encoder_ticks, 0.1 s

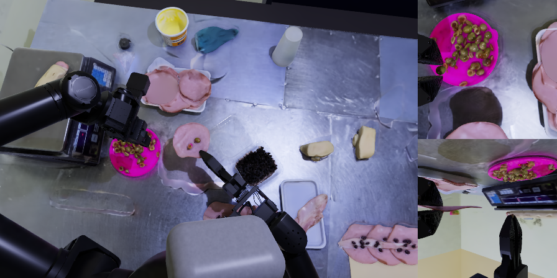R joints 17 -22 24 -122 79 -21 4, 356 69 108, 61 79 -1, 0 0 100, 4. L joints 35 129 29 -112 170 49 49, 356 258 138, 0 0 -100, -14 -99 0, 13. Camera 154 20 991, 28 4 -96, 14 -99 0
2237,1794,2321,657,2944,1805,2094,4,2450,3518,2378,777,3982,2609,2611,13

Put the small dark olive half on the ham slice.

2237,1794,2321,657,2944,1805,2094,0,2484,3575,2418,822,3968,2633,2584,11
